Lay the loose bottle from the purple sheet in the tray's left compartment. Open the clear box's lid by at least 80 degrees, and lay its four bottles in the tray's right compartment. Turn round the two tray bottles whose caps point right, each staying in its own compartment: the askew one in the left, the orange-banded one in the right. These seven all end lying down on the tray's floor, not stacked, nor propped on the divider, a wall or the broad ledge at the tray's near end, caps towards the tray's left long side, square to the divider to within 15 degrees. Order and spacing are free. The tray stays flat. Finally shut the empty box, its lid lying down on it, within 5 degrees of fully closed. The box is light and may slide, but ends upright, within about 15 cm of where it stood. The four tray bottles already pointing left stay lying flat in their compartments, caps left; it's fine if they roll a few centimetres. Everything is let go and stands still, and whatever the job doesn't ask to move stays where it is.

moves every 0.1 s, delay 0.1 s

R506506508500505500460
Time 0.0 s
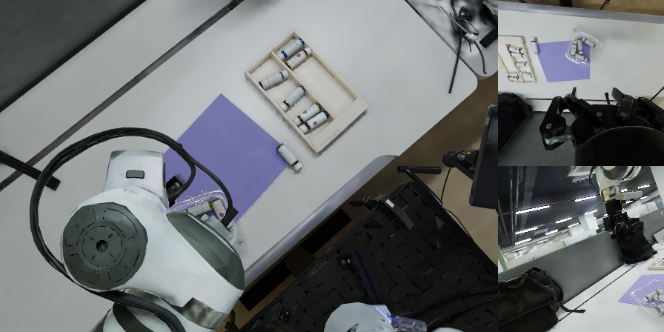C583 R460667257488599510427498432081e557562183

R511513517499511499460
R524527537499523499460
R534539554499533498471
R542549567498540498486
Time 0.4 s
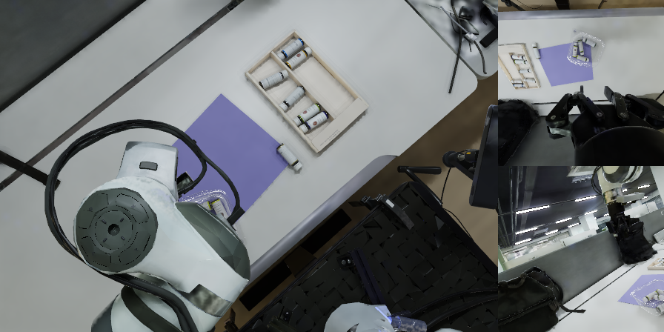C583 R464671262490599510418498443045e556562185

R544554572498543498495
R544555573498544498500
R542553573497544498500
R539551574497544499500
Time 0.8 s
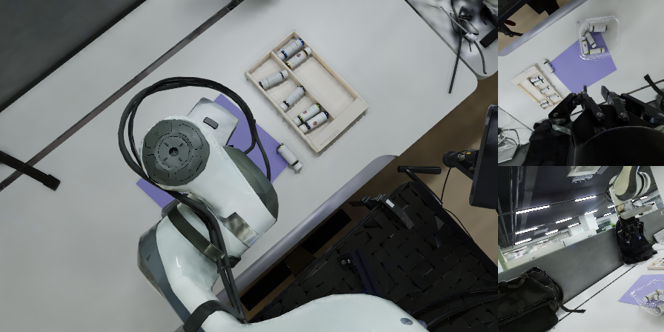C583 R479687281496600509401498483035e549563197

R538550576497544499500
R539551577498545499500
R539552577498545499500
R539553577498544500500
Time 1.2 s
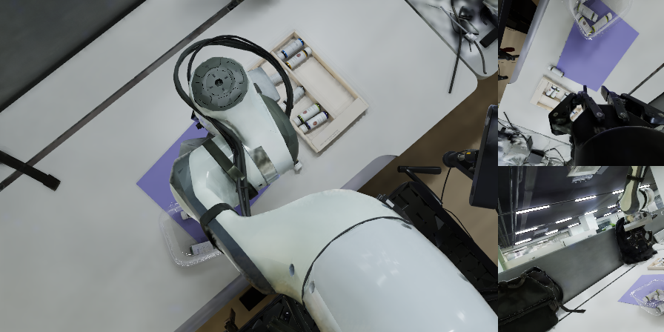C583 R493702302501600505405499530035e542569215

R538553576498544501500
R537553576497545502500
R537553576498545503500
R532554570498538503500
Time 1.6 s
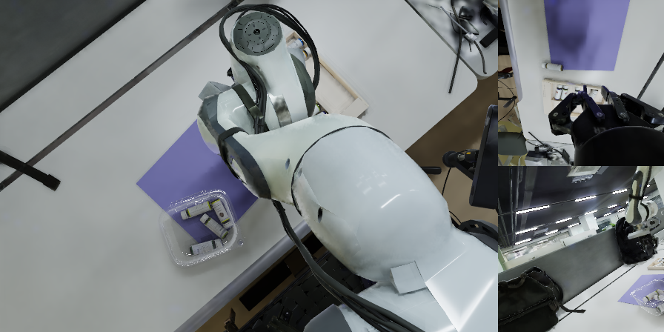C583 R509720325503600502432500573035e537582235

R528555562498532503500
R517547546499521502500
R509538532499512502500
R500521520500506502500
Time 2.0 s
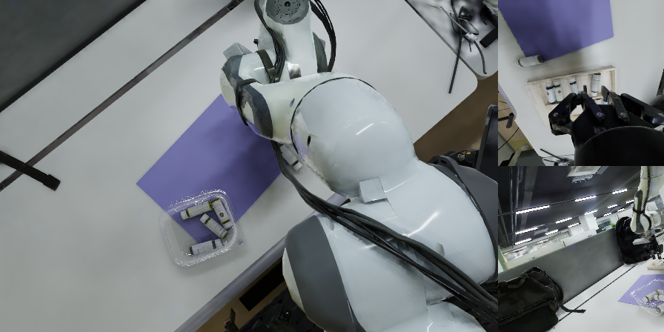C583 R517734338502600500450501587035e535594247

R496507512500504502500
R494498508500503502500
R495494505500503502500
R496495503500503502500
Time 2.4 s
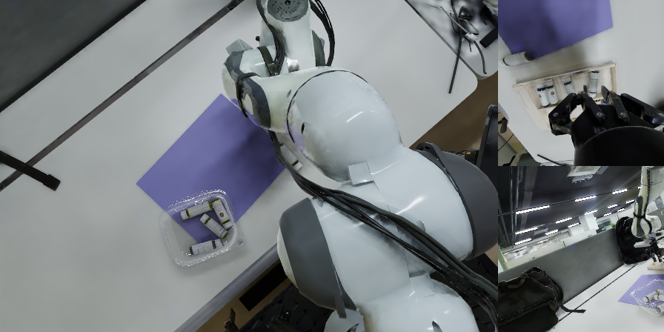C583 R518739341502600500452501588035e535600251

R496496502500503502500
R497496501
R498497500
R499498499
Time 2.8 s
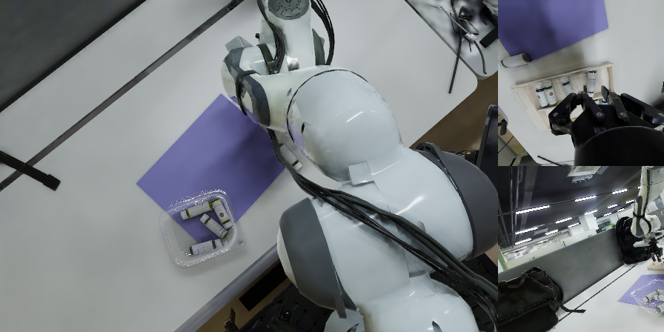C583 R517738342501600501454500589035e535600251

R499498498
R500499498
R500498498
R501498499
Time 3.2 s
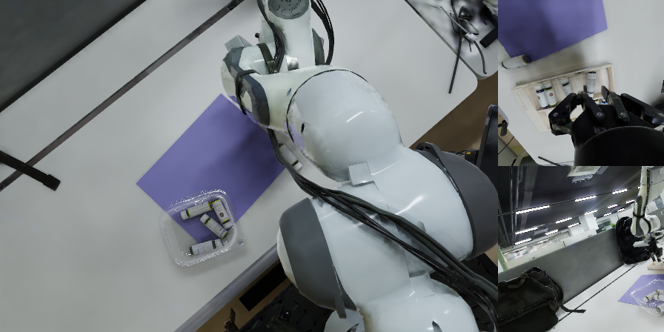C583 R517738342500600500454500589035e535600251

R501498499
R500498499
R500498499
hold
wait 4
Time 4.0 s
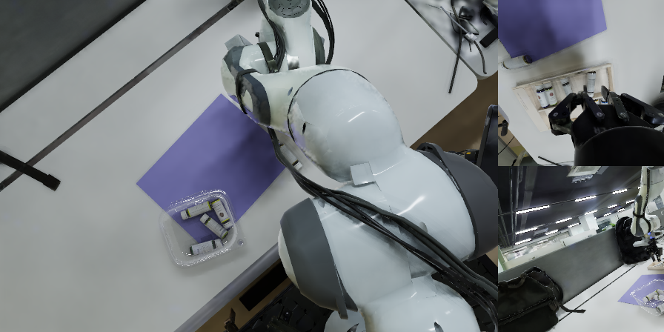C583 R517738342500600500454500589035e535599251

hold
R501505499
R501510500500501500500
R502517500
R501523502
R501526503
R500527505
R499524507
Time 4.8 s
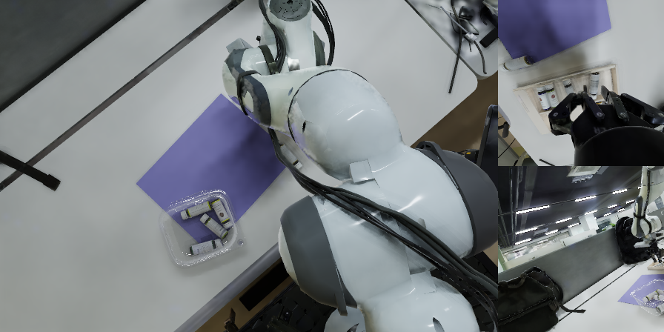C583 R517741340500600498455502589035e535600252

R499521509
R498518510
R498515511
R498513512
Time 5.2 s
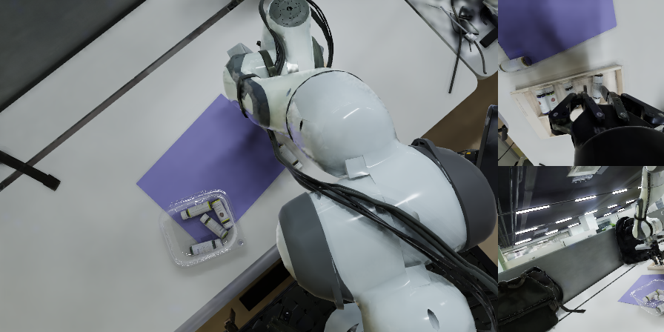C583 R518744339500600498455502589035e535602253

R498512511
R498512511
R499512511
R499512511
R499511510
R499508507
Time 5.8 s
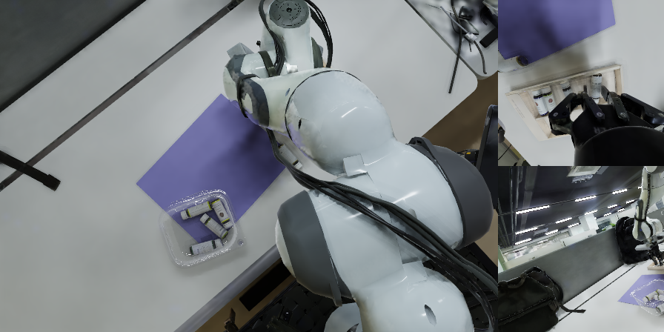C583 R518746341500600499456501590035e534604253

R499504504
R499500502
R500497500
R500496499
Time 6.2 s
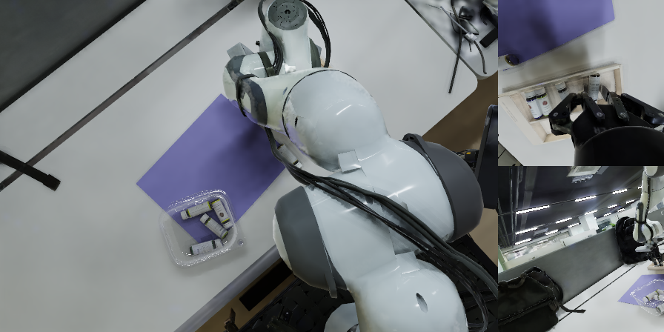C583 R517748343500600500456500590035e534606255

R500497498
R501497497
R501497497
R501497497
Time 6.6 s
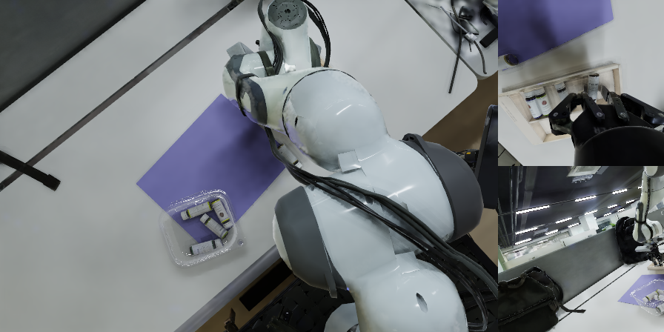C583 R517748343500600500456500590035e534606255

R501497497
R501497497
R501497497
R501497497499500500464
R501498497499500500464
R501498497499500499465
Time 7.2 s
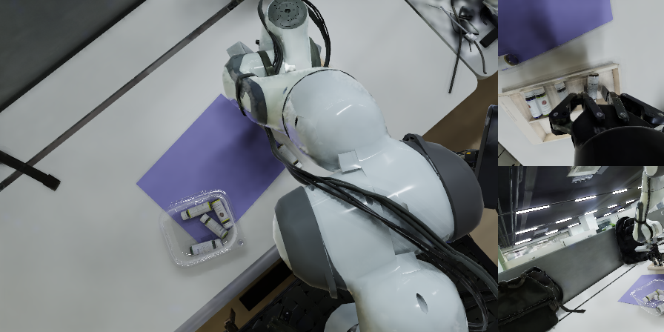C583 R517747343500600501456499590029e534606255

R501499496499500499477
R501499497499500499477
R501499498499500499477
hold
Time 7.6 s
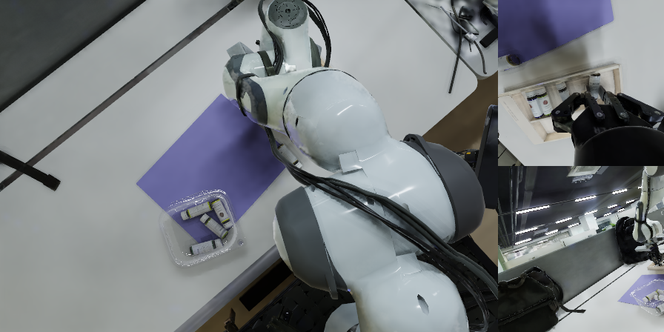C583 R517747342500600500456500590023e534606254

hold
hold
hold
R500497500
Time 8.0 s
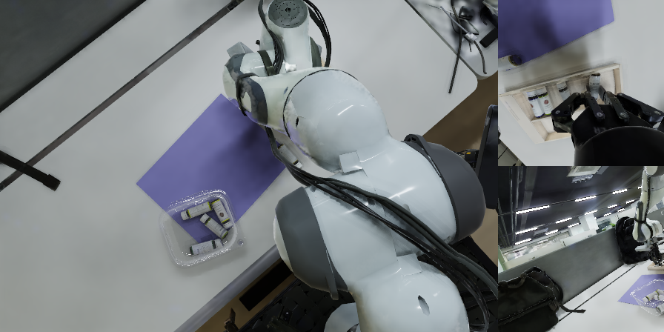C583 R517747342500600499456501590022e534605254

R500493499
R500481499
R501470497501499500490
R501465498500486501490
R501465498499473501490
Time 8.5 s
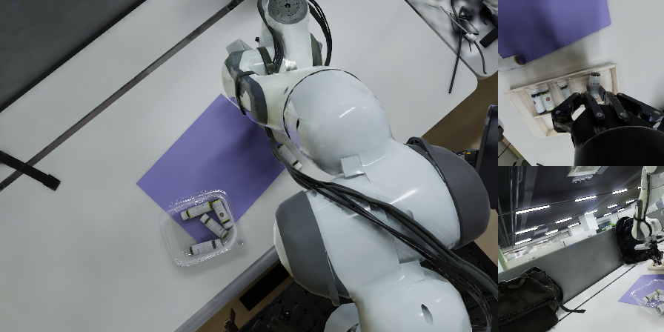C583 R517742342500600499454500589022e534603253

R501475500498452502490
R500487503498437502490
R500496506497427503490
R499501510496423502490
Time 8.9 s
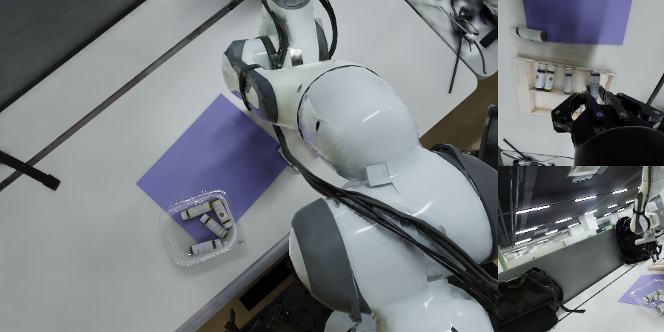C583 R516734341499600496417501556022e538598251

R498502514496421501490
R496503519496421501490
R494508521496421500490
R494512521497421499490
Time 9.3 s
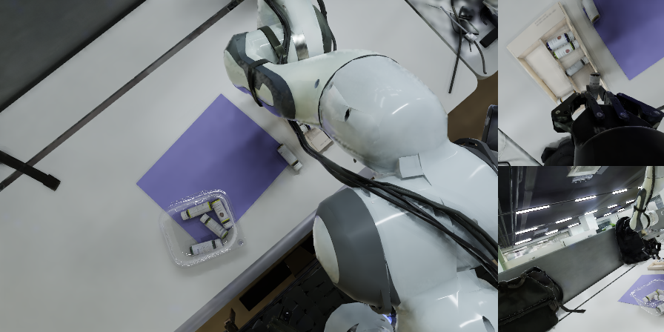C583 R516731340503600491403501475022e544598253

R494516522497421498490
R494518521498421497490
R495517520498421497490
R495516520499421497490
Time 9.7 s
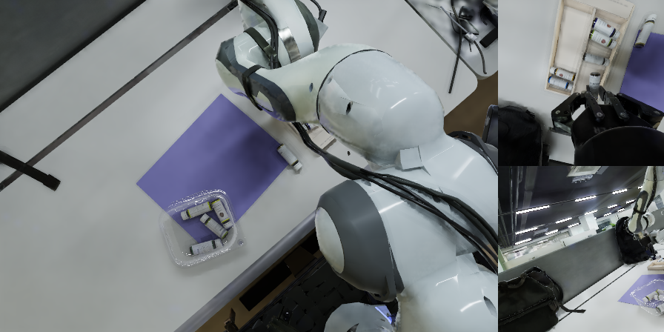C583 R515733342514599493456500410022e545601255

R494515520500421497490
R493514520502422498490
R493514516503436499490
R494513512503450501490
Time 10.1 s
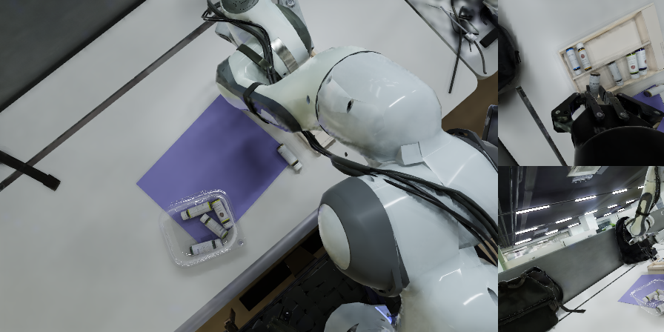C583 R515735346520598505536497407022e546603256

R495510509502470502490
R495507507502484502490
R495504507502492503490
R494504508503496503490
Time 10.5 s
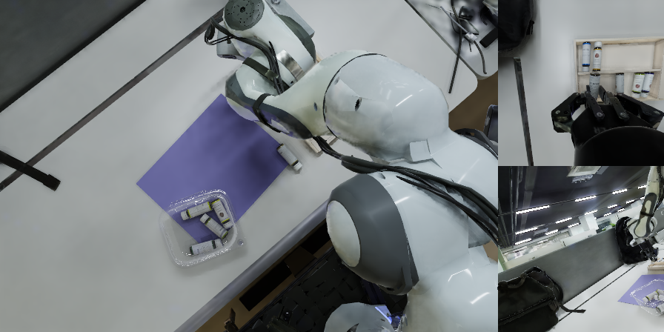C583 R515737347519598511564496423022e548602256

R494504508503497503490
R495504507503498503490
R496504506502499503490
R498505504
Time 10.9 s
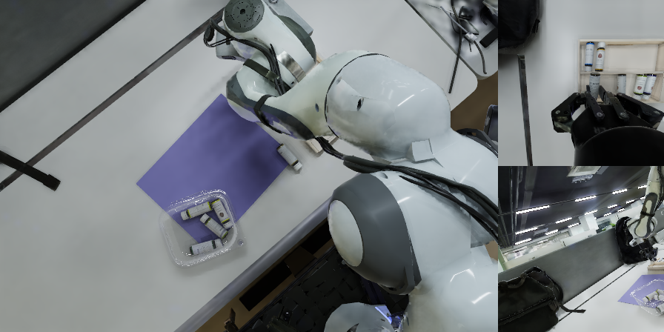C583 R514736348517598513566498425022e548603256

R498505503
R498504502
R498502501
R498500502
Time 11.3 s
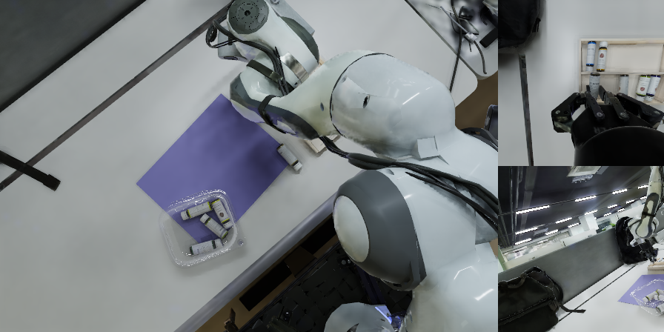C583 R514738348515598513567500426022e550603257

R499499503
R500499503
R500499502
hold
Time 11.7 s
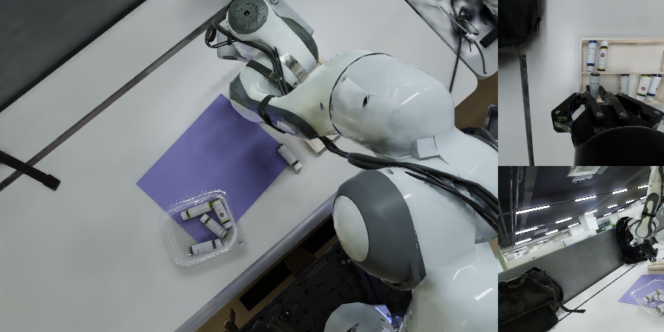C583 R513737348515598514567500426022e549603257

hold
hold
hold
R500503500500500498490
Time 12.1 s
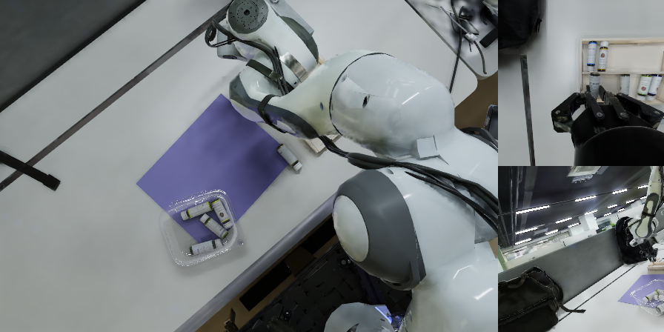C583 R513737349515598514566501425022e549603257

R500506500501500497490
R500511499503500495490
R500516499505499493490
R499517498505499494490
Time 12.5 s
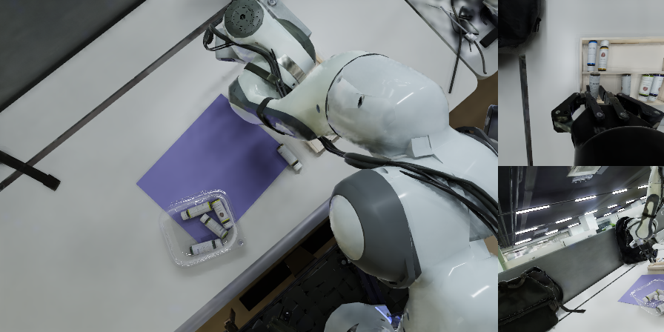C583 R513739348518597515566500425022e548604258

R496515498505499495490
R496510498503499498490
R496505498
R497503499498500504490
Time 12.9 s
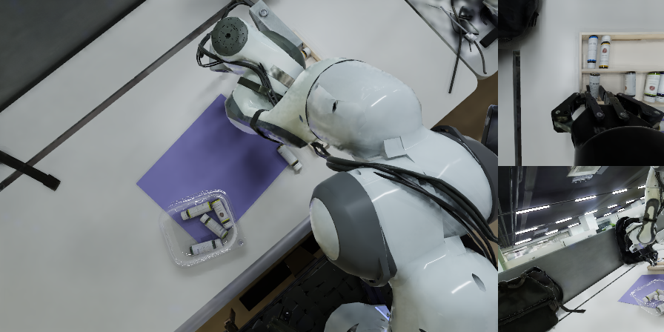C583 R511744347522596519567499426022e544607258

R497504498495500507490
R498507499491500511490
R500509500488499514490
R501508501488499514490
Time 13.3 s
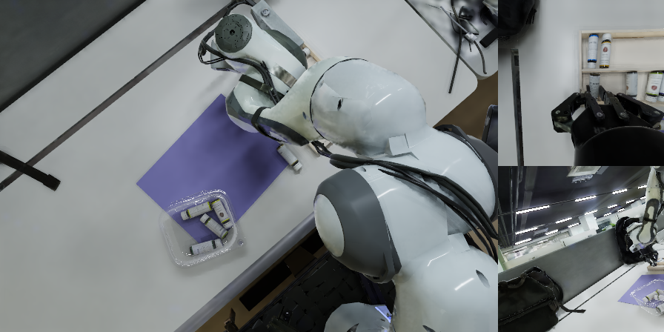C583 R511745347518597515566500425022e546608259

R502507501490499512490
R500504499492499508514
R498503497494499504508
R497502496496499502508
